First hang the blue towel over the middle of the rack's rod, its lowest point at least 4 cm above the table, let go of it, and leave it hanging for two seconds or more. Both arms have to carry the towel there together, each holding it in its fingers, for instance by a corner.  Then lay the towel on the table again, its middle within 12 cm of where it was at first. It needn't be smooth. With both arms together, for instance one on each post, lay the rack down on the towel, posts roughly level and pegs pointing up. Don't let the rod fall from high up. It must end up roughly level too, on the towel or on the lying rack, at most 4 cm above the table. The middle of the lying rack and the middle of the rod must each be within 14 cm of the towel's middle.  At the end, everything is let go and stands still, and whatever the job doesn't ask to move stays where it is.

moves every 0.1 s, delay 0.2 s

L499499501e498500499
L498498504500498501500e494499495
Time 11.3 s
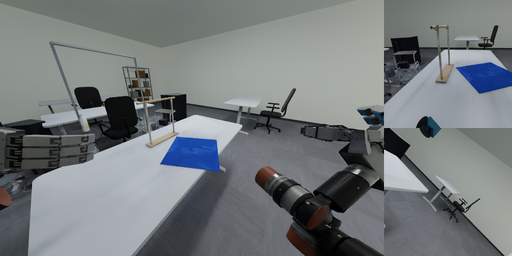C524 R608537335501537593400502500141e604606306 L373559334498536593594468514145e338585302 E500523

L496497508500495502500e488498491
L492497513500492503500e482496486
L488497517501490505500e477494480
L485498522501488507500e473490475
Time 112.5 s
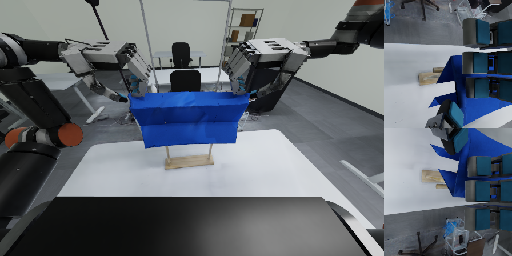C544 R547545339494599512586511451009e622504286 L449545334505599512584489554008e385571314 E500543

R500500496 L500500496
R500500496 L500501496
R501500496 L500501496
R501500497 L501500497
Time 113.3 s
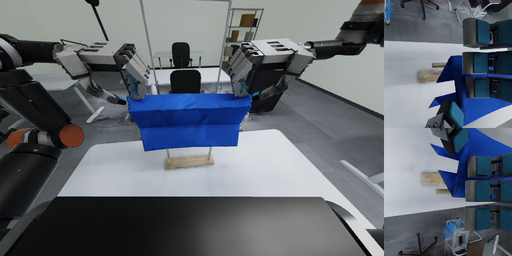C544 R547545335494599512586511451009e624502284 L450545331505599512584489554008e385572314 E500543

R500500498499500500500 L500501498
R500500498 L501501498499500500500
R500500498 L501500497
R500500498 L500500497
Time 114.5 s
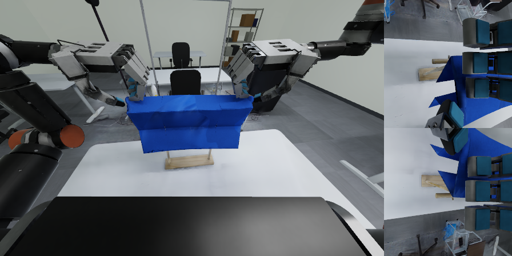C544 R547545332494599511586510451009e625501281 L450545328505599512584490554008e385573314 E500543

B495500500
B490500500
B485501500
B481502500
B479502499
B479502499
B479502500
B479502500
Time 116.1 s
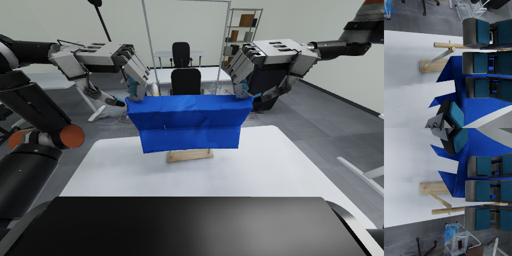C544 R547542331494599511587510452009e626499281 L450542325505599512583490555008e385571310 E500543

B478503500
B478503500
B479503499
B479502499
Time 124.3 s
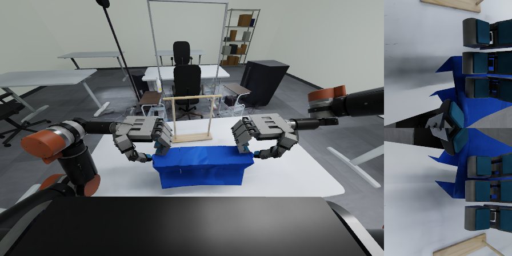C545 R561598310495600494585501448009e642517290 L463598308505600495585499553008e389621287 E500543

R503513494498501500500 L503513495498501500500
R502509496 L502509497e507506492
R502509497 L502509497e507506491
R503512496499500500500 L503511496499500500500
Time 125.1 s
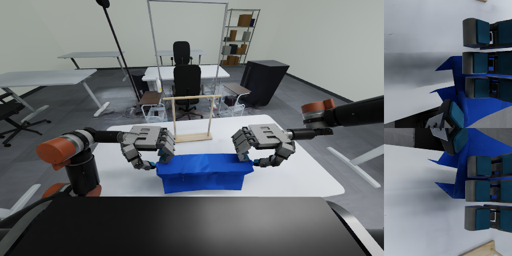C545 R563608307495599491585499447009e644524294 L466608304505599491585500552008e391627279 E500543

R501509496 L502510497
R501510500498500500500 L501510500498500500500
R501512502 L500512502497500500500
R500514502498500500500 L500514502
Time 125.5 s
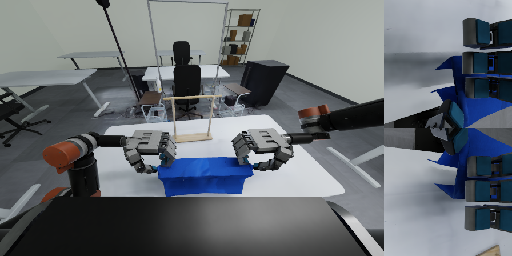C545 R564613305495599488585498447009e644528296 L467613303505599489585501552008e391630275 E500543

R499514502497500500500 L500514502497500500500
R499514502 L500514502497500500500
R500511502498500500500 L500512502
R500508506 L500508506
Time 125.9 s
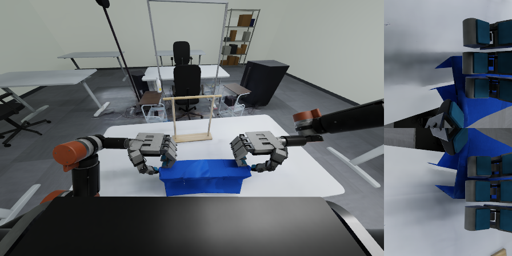C545 R564619306495599485585496447009e643533299 L467619304505599485585503552008e391631273 E500543

R500507511 L500506511
R499506512501500500500 L500506513
R499506512 L499506512
R499506512501500500500 L499506512501500500500
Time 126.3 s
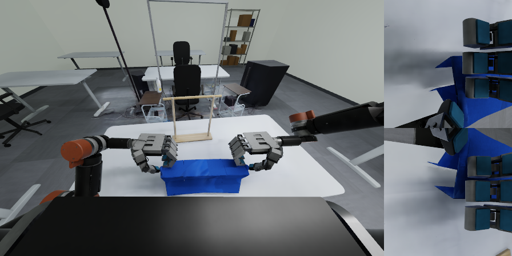C545 R564623309495599484585496447009e641537302 L467623308505599485585504552008e390631273 E500543

R499507512 L500506512
R500505509 L500504508
R500506507 L500506507
R499509508501500500500 L500509509
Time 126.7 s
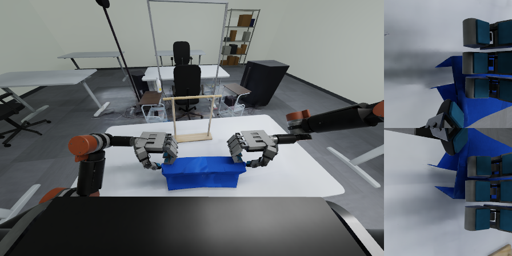C545 R564625314495599485585496447009e640540304 L466625312505599485585503552008e390630275 E500543

R499511509 L500510509
R500511509 L500510509
R500511508 L500510509
R499511508 L499510509
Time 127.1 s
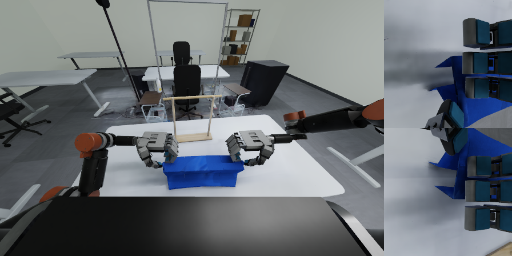C545 R564629318495599486585497447009e638544306 L466629316505599486585503552008e390629276 E500543

R499507506 L499507506
R500507506 L500507506
R500510508 L500510508501500500500
R499511508 L500511508
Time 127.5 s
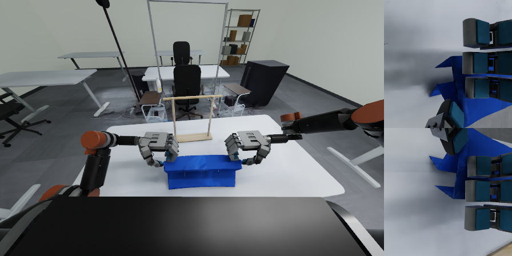C545 R564633321495599486585497447008e636548307 L466633319505599485585503552008e390629277 E500543

R499511508 L500510508
R499511509 L500510509
R500511509 L500510509
R500507505 L500507506
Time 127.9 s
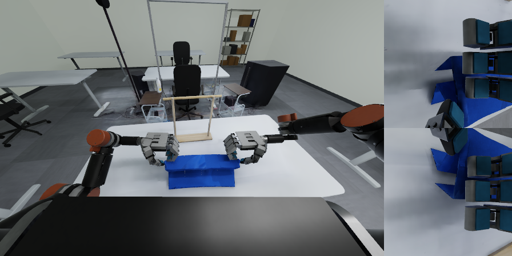C545 R564637325495599486585497447008e634553309 L466638323505599486585503552008e390628278 E500543

R499506507502500500500 L500506507502500500500
R499507511504500500500 L500506510503500500500
R499507511504500500500 L499506512503500500500
R500507511503500500500 L499506512504500500500
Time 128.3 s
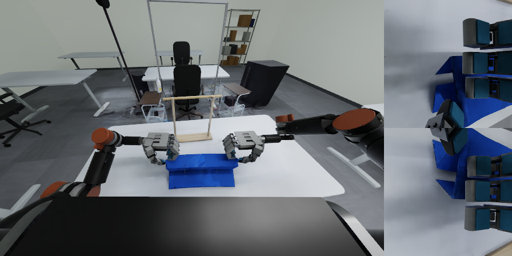C545 R563641329495599488585498447008e632557310 L466641327505599488585502552008e390627279 E500543

R500507512503500500500 L500506512503500500500
R499507512504500500500 L500507512503500500500
R499505508 L500504508
R499505507503500500500 L500504507503500500500
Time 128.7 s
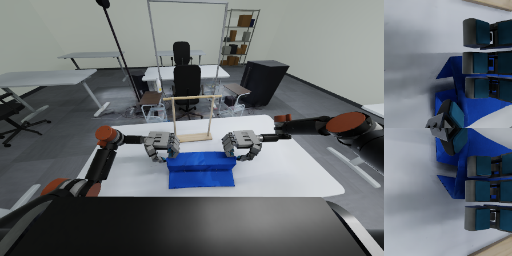C545 R563644334495600493584501446008e631561311 L466644332505600494585499552008e390625282 E500543

R499507510505500500500 L500507510505500500500
R499507511505500501500 L500508511505500500500
R499507511505500501500 L500507512505500500500
R499508511505500500500 L500507512504500501500
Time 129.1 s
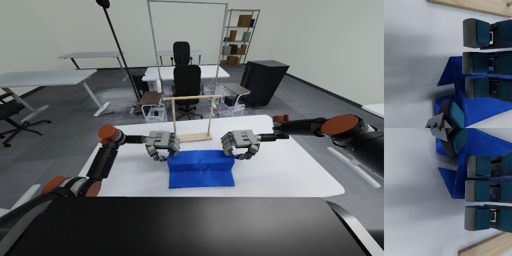C545 R563646338495600499584504447008e629564311 L466647336505600500585495552008e391624283 E500543

R499508510504500500500 L500506510504500501500
R499509509504500500500 L500508509505500500500
R499511508505500500500 L500511508505500500500
R499512507506499500500 L501511507505500500500
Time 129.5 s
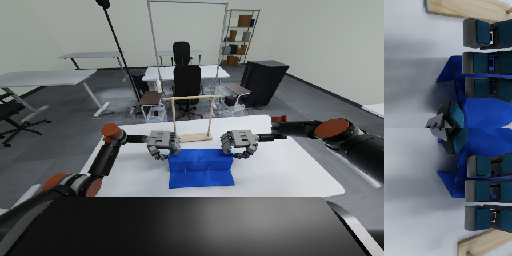C545 R563649342494600506584508447008e627568311 L466649340505600506585493552008e391623285 E500543

R499512507506499500500 L501511507505500500500
R499510506504500500500 L500509506504500500500
R499510502504500500500 L500510503504500500500
R499512500504500500500 L501513500504500500500
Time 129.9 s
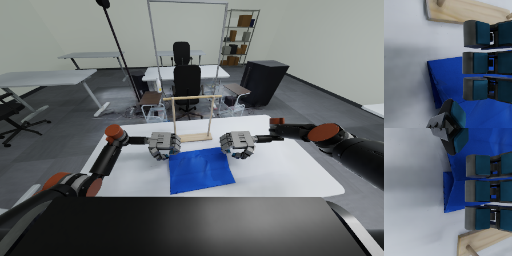C544 R563655346495599515585513448007e624574311 L466655344505599515585488551007e391623285 E500543

R499514499503500500500 L501514499504500500500
R499513500504500501500 L501512500504500500500
R499507500 L500507499
R500506498 L500506498
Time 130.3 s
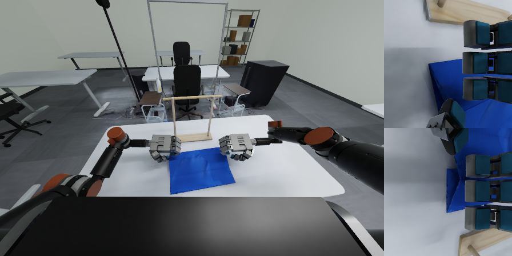C544 R562660346494598521585516449007e623578311 L466660345505597522585484550007e391624284 E500543

R500508497501500500500 L500508497501500500500
R499509497 L501509497
R499508497 L501508497
R499507497501500500500 L500507497501500500500e495502498
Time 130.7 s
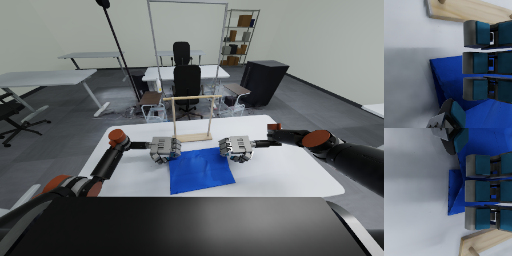C544 R562663346494597523585517450008e623581310 L467663344505597523585484550007e391625283 E500543

R500506498 L500506498e495503498
R500505498 L500506498
R500504498 L500504498
R500504498501500500500 L500504498
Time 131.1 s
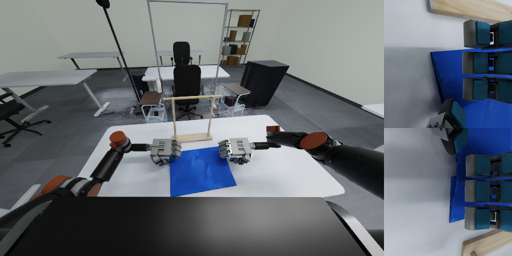C544 R562666345494597524585518450008e623583310 L467666343505597525585483550007e390626282 E500543

R500504498 L500504498
R500503498 L500504498501500501500
R500503498 L500504498
R500503498 L500503498
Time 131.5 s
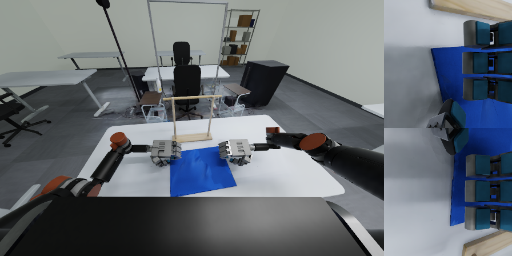C544 R562668344494597525585518450008e623584309 L467668342505597525585483550007e390626281 E500543

R500503498 L500503499
R500503499 L500503499
R499502499 L500502499
R499502499 L500502499
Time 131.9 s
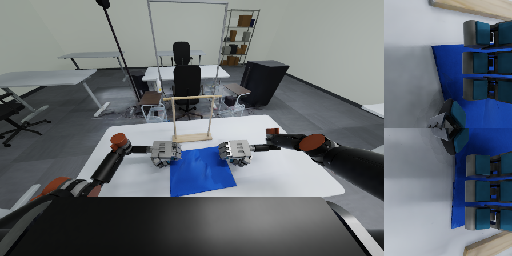C544 R562669343494597525585518450008e623585309 L467669341504597525585483550007e390627281 E500543

R500502499 L500502499
R500502499 L501502498
R500502499 L501502498
R500502499 L500502499
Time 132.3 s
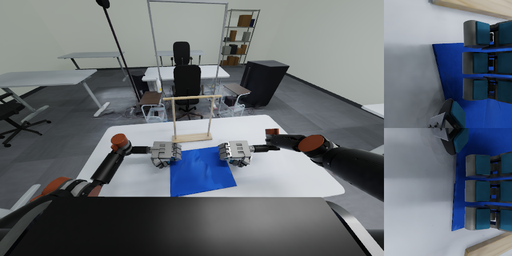C544 R562670343494597525585518450008e622586309 L467670341504597525585483550007e390627280 E500543

R499501499 L500502499
R499501499 L500502499
R500502499 L500502499
R500502499 L500502499
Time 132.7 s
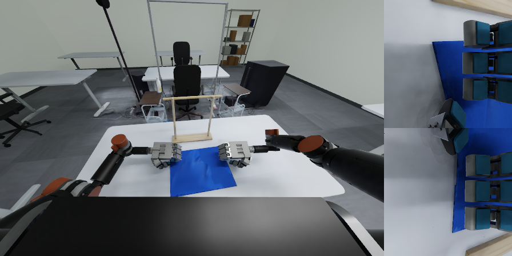C545 R562671342494597525585518450008e622587309 L467671340504597525585483550007e390627280 E500543

hold
hold
hold
hold
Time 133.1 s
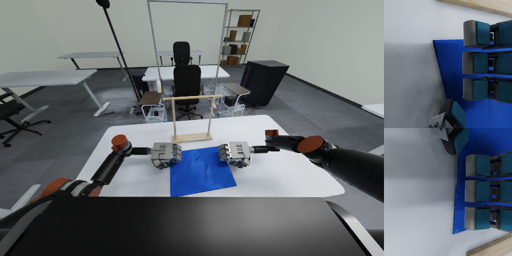C545 R562671342494597525585518450008e622587309 L467671340504597525585483550007e390627280 E500543

R500496496500500500514 L500496495500500499515
R501493492500500500514 L501492491499500499515
R502491492499499500507 L501492489499499500507
R502491492 L501492489
R501494494 L500495493
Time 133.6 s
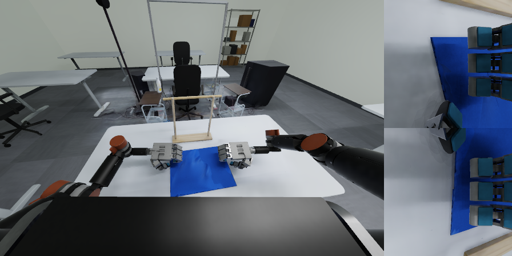C545 R562670340494597525585518450018e624584309 L467670338505597525585483550020e390629278 E500543

R501498494498500499507 L500499492498499500507
R501500492497499499507 L501501488497499500507
R502500491497498500500 L501501486498499500500
R502501490 L501501486498498500500
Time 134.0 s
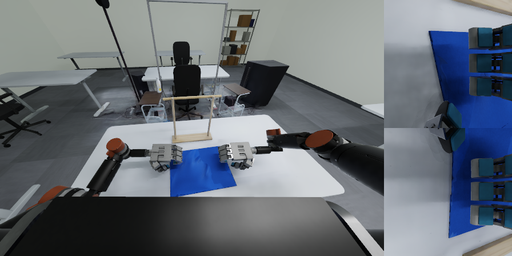C545 R562668337494597522585516451023e626580310 L468668333504597523584484551024e389632272 E500543

R501501490498499500500 L501501486497498500500
R501500491497499500500 L501501486497499499500
R501500493498499499500 L501501490
R502501493498499499507 L501501490498499500507
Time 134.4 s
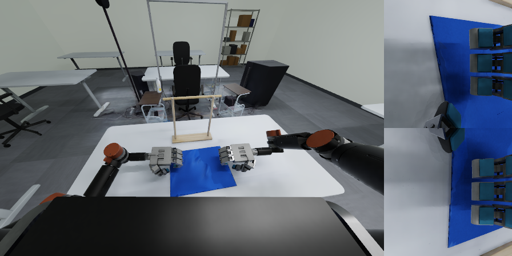C545 R563668333494598519586515452024e627580310 L468668327504598519583486554026e389635267 E500543

R502501492497499500507 L501501488497498500507
R501501490497499500500 L501501486
R501501490497498500500 L501501486498499500500
R502500491497498500500 L501501486497499500500
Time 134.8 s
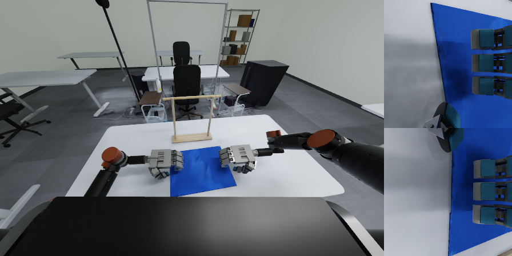C545 R563668329494599515587513452030e627580310 L469668322505599516582487556031e388636262 E500543

R501501491498499499500 L501501486497499500500
R501501493 L500501490
R501500493498499500508 L500501490498499500507
R502500491497498500508 L501500487497498500506
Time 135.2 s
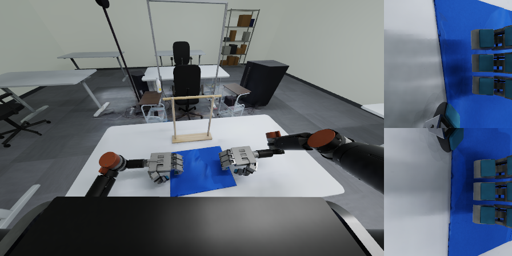C545 R564668325494599511588510454030e628579310 L469668317504599512581489557032e388638256 E500543

R502501491497499500500 L501501487497498500500
R501501492497499500500 L501501488e494502490
R501501492 L501501489498499499500e493502491
R501501493499499500500 L500501490
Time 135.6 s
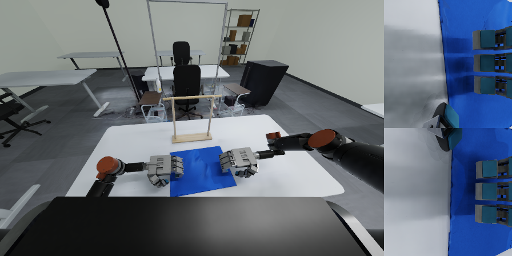C545 R564669322494600507589509455036e628579310 L470669312504600508580492559037e388639252 E500543

R501500494498499499500 L501501491498499500500
R501500495 L501501492
R501500497 L500500494
R501501496499499500505 L500500495499499500506
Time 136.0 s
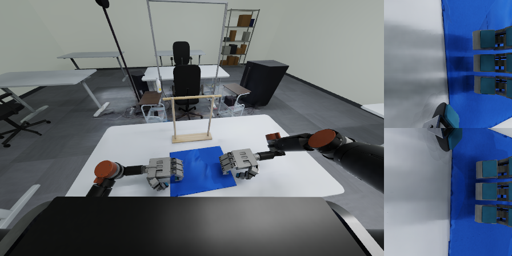C545 R564669319494600505590507456036e628579309 L470669307505600506579493561037e386640248 E500543

R500500496498499500505 L501501495498499500506
R500500496 L501501494
R501500496 L500500495
R501501497499500500500 L500500496
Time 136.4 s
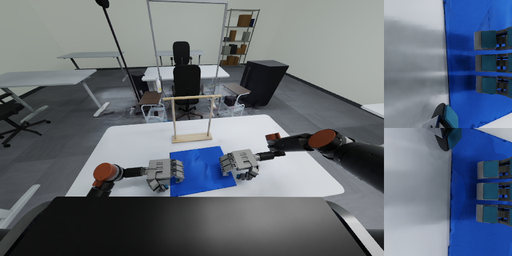C545 R565669317494600503590506457040e628579309 L470669305505600504579494561041e386641246 E500543

R501501498 L500500496499499500500
R500500498499499500500 L500500496
R500500497 L500500497
R500500498 L500500497
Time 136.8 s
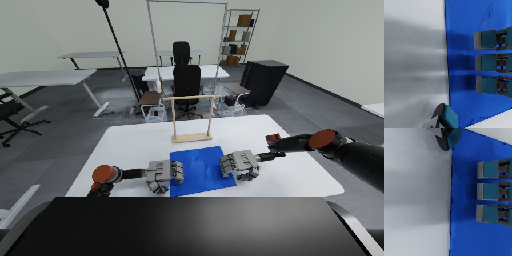C545 R565669316494600502590506457040e628579309 L470669303505600503578494562041e386641244 E500543

R501500498 L500501497499500500500
L500501498
R501500498499500500500 L500500498
L500500497
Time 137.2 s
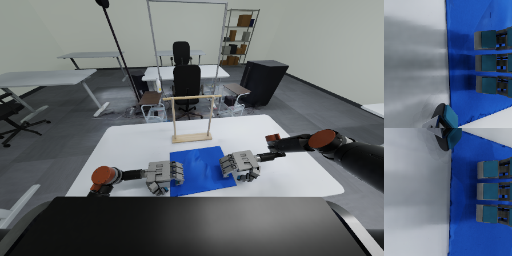C545 R565669315494600501590506457040e628579309 L470669302505600502578495562041e386641243 E500543

R500500498 L500500498499499500500
L500500498
R501500499499499500500 L500500498
R501501498 L500500498
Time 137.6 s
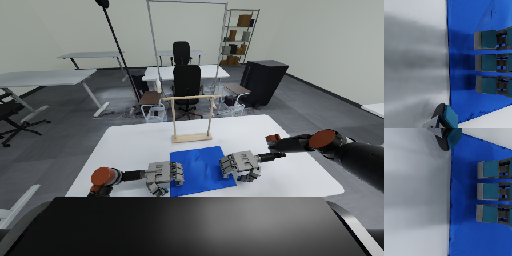C545 R565669315494600500590505457040e628580309 L471669301505600501578495563041e386641242 E500543

L500500498
R500500498 L500500498
L500500498
hold
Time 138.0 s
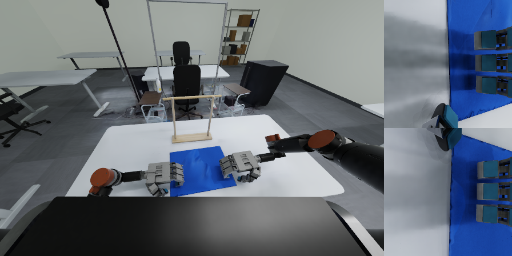C545 R565669314494600500591505458040e628580309 L471669300505600501578495563041e386641241 E500543

hold
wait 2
R500502500499500500494 L500503500499500500493
R500505500499500500494 L500505499499500500493
R500505500 L500505499
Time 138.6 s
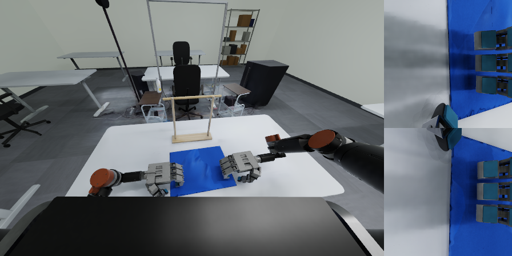C545 R565669314494600499591505458039e628580309 L471670300505600501578495563040e386641240 E500543

R500504499 L500505499
R500504499 L501504500
R500504500 L501503500
R500503500 L500503500
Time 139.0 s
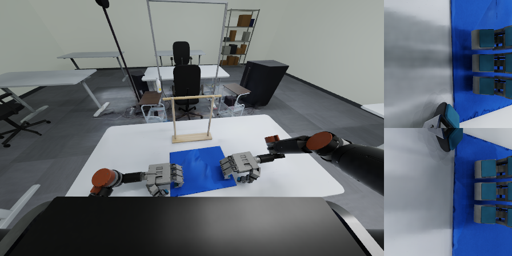C545 R565671314494600499591505458033e628582309 L471672299505600501578496563033e386641240 E500543

R500502500 L500502500
R499502500500500500494 L500502499500499500494
R499502500500500500494 L500502500500499500494
R500502500 L500502500
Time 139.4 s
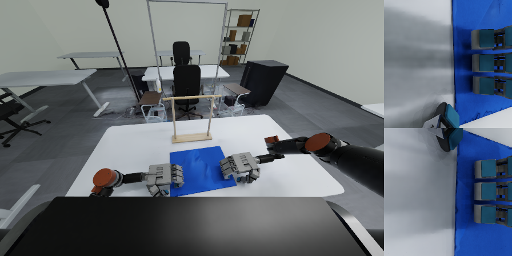C545 R565673314494600499591505458032e627584309 L471673299505600501577496563033e386641240 E500543

hold
R500502499500500500495 L500501500500500500495
R500502499500500500495 L500502500500500500495
R499502500 L500503500
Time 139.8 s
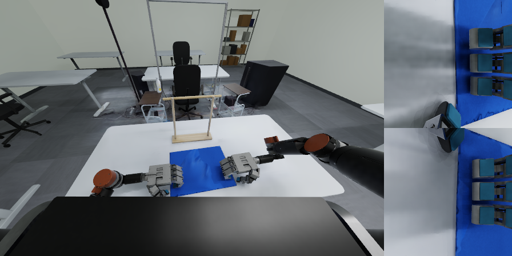C545 R565674314494600499591505458026e627584308 L471674299505600501577496564026e386641240 E500543

R499502500
hold
R500501500500499500495 L501501500500500500495
R499502500500499500495 L501502500500500500495
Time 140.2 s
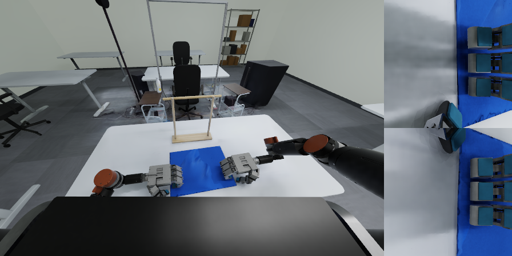C545 R565674314495600499591505458019e626585308 L471675299505600500577496564020e386641240 E500543

R499502500
R499501500
R498500500 L501500500
R499500499500500500493 L501500500500500500494
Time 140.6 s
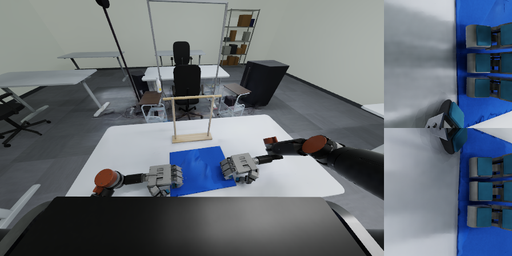C545 R565675314495600499591505459015e626586308 L471675299505600500577496564015e386641240 E500543

R500500500500500500494 L501501500500500500494
L500500500
hold
hold
